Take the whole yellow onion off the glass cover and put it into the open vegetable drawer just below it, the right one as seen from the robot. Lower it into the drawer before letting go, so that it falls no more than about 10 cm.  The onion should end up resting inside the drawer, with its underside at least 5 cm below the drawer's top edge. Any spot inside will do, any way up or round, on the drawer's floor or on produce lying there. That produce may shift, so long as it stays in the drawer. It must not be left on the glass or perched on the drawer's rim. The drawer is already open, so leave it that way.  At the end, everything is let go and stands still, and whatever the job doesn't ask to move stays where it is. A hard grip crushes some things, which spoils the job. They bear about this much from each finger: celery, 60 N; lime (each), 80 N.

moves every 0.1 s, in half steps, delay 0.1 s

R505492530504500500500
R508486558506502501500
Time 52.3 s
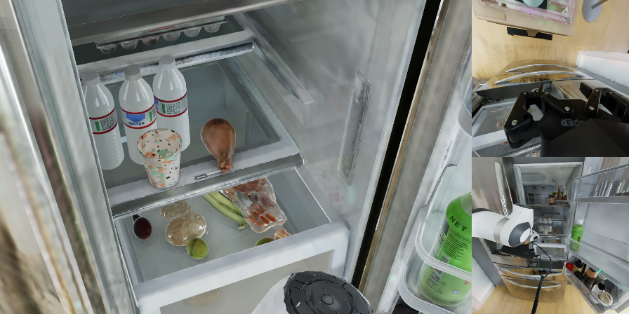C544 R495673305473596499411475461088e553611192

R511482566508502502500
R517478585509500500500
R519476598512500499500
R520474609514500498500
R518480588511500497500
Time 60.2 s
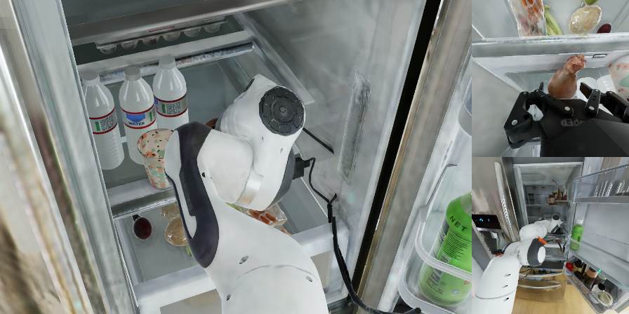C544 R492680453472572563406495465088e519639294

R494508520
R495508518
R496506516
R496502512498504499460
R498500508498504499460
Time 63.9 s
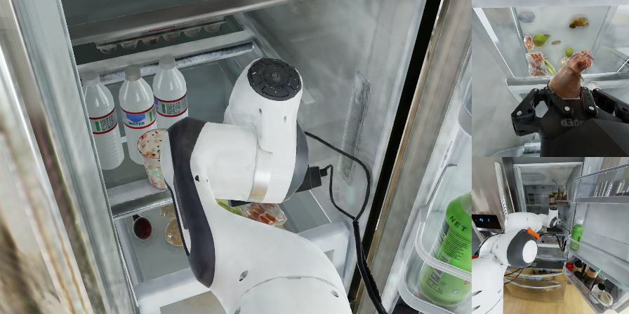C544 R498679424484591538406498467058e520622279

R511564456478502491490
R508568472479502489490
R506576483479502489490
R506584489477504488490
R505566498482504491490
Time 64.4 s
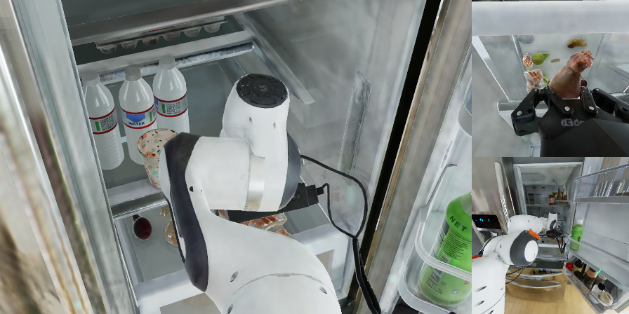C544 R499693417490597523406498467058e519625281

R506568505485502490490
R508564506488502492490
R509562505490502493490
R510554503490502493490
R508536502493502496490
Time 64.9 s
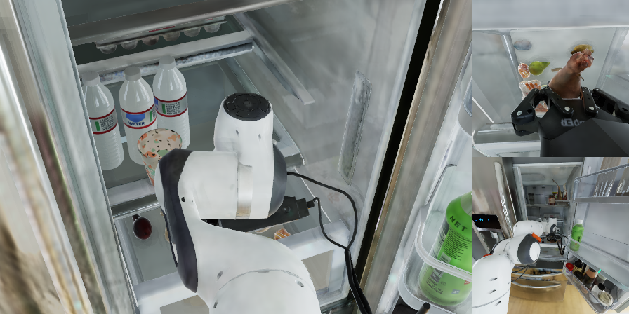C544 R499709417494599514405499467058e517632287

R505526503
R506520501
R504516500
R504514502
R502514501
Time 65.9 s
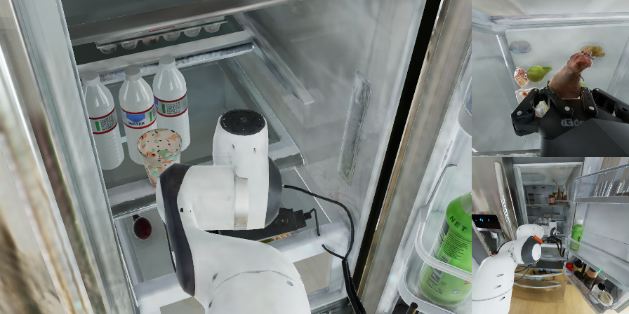C544 R500719417497599510405501468058e515636291

hold
hold
R498496499
R498496499
R499496497
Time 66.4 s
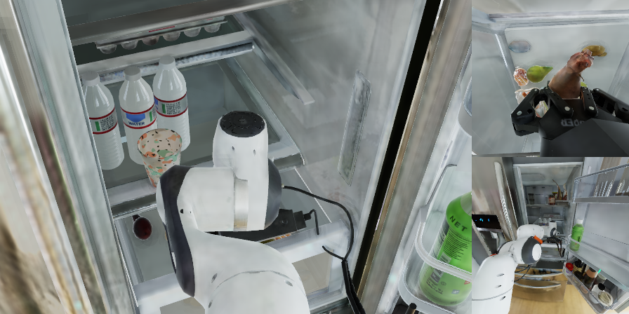C544 R500719417497599511405501468058e515637291

R498498495
R499498493
R497496492
R497494492
R497494492
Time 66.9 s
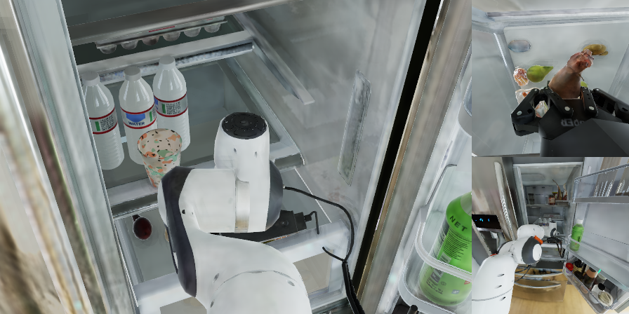C544 R500720418496599512405500468058e516636291

R498494495
R499498497
hold
hold
hold
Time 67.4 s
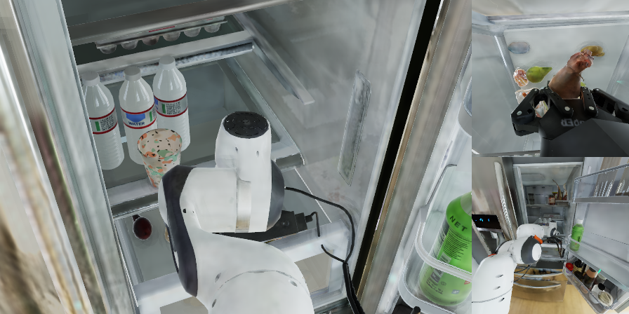C544 R500719417495599511405499469058e516635290

hold
hold
R499500502501500498531
R499500502501500498531
R499502502501500498531
R500502500499500497523
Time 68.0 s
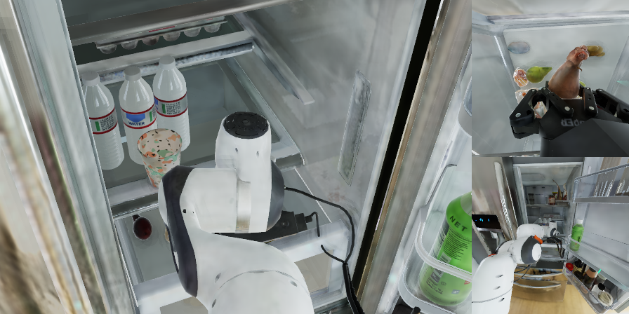C544 R500719417495599512405499469070e516635290

R500502500499500497514
R502502501498500499505
hold
R504502500
R504502500
R504502500
R504502500
hold
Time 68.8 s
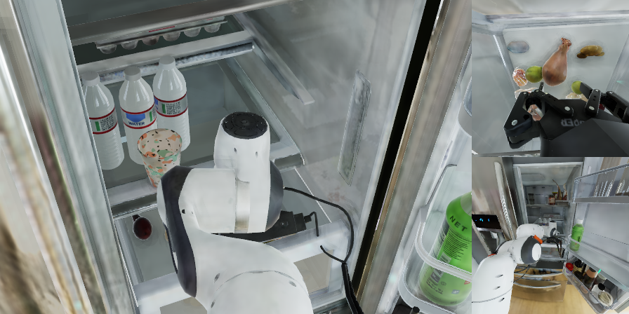C544 R500719417495599512405499468089e516635290

hold
R501464503504500500500
R501426503508500502500
R500386500514500503500
R500356491516500504500
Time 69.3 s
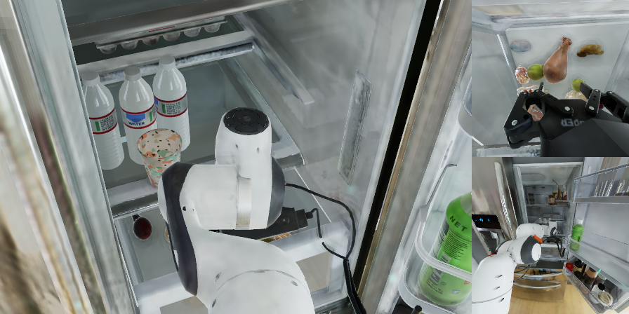C544 R500714418495599514405500469089e516634289

R501342485518500505500
R502342479517500506500
R502360474515500506500
R503380472512500504500
R502428474506500501500
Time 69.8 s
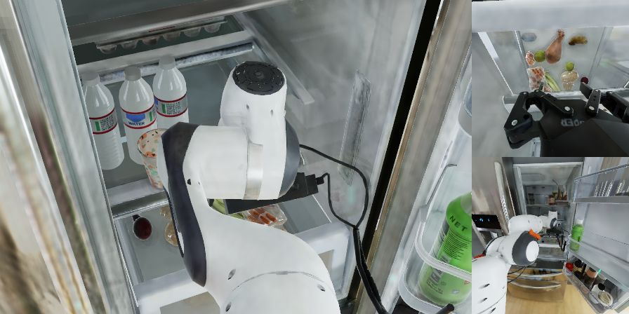C544 R500685419491596526405499469089e519625282

R502468479
R502496483
R501510485
R502510488
R501506489
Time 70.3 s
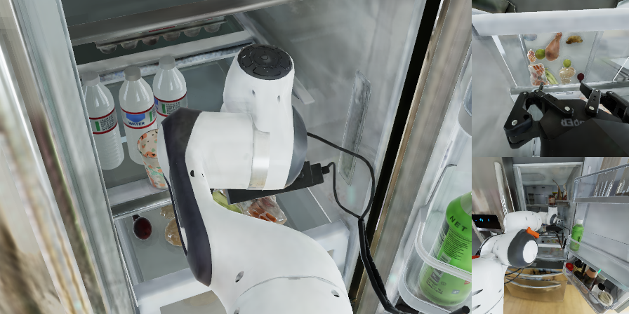C544 R500678417490596527405499469089e520622279

R500502491
R499498493
R500494496
R501494498
hold
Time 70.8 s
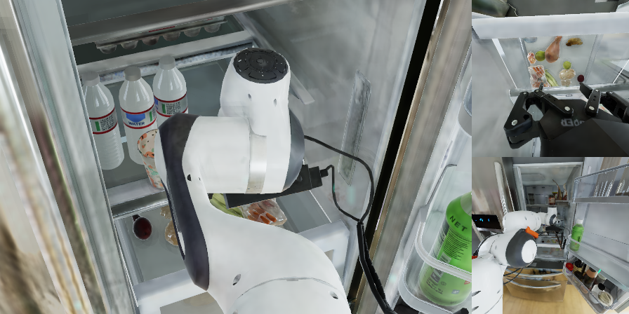C544 R500679416491596527405500469089e520621278

hold
hold
R499504502
hold
hold
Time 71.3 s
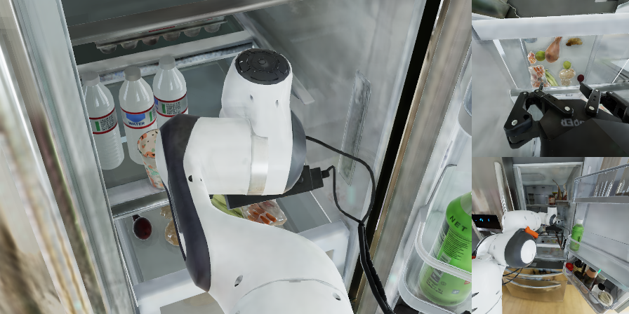C544 R501679416491596527405500469089e520621277

hold
hold
hold
hold
hold
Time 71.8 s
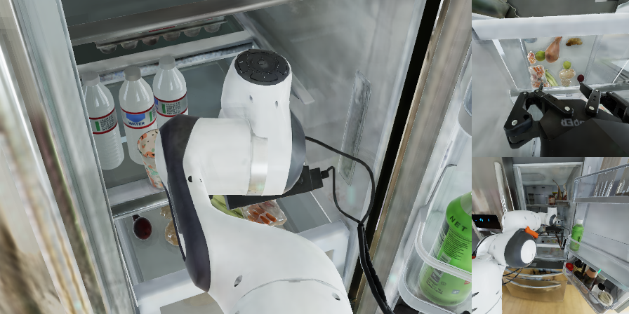C544 R500679416491596528405500469089e520621277

hold
hold
hold
hold
hold
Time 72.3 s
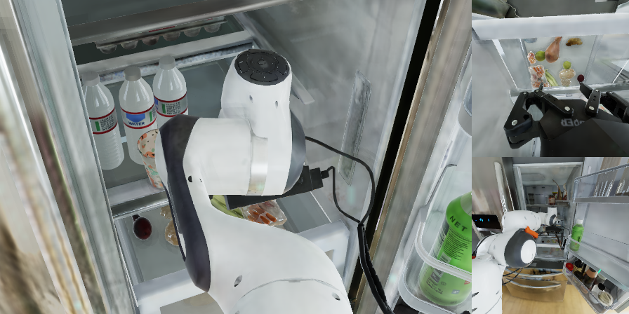C544 R500679416491596528405500469089e520621277

hold
hold
hold
hold
hold
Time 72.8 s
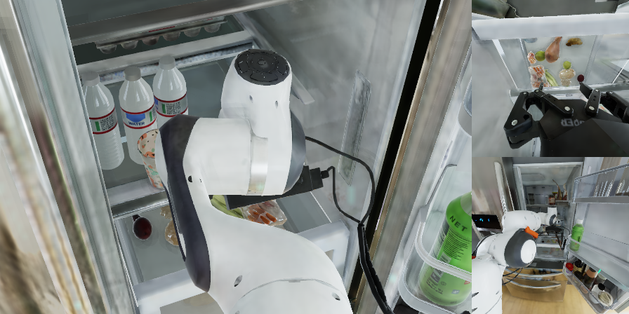C544 R500679416491596528405500469089e520621277

done
